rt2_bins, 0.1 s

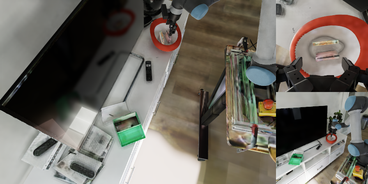R 511 -301 351, 13 -6 -99, 17 -98 8, 85. Camera 644 595 1215, 4 -45 -89, -100 -6 -2

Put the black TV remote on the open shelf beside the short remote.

0 136 146 125 121 123 107 55
